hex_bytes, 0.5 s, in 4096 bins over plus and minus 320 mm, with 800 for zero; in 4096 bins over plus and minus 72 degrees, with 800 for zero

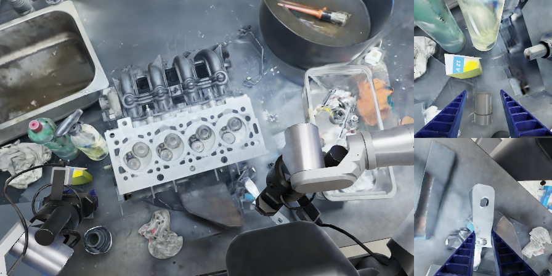R 150 905 104, -6 97 -23, -67 -21 -71, 27. L -340 935 148, -3 82 57, 100 5 -1, 57. Camera 1034, 0 95 30, 100 0 0

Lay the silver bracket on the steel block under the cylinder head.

8388BC76E78F804754E05800800800800800800700
